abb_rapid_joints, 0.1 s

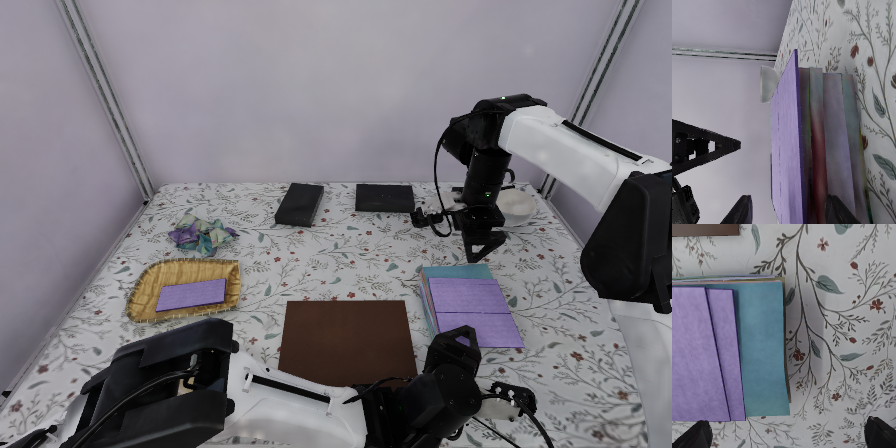R joints 20 133 132 -90 -1 -71, 414 -242 127, -1 0 -100, 100 3 -1, 87. L joints -79 147 99 32 -44 73, 230 -208 73, 81 -56 -19, -21 3 -98, 40. Camera -81 -20 578, 77 4 -64, 4 -100 -1
T_ROB_R: MoveAbsJ [19.8,133.4,132.2,-89.9,-0.5,-71.4], vmax, fine, tool0;
T_ROB_R: g_MoveTo 86.5;
T_ROB_L: MoveAbsJ [-79.3,146.6,99.0,31.9,-43.7,73.3], vmax, fine, tool0;
T_ROB_L: g_MoveTo 39.8;

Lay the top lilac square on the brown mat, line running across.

T_ROB_R: g_MoveTo 87.6;
T_ROB_L: MoveAbsJ [-79.3,146.6,99.1,31.9,-43.7,73.3], vmax, fine, tool0;
T_ROB_L: g_MoveTo 35.2;
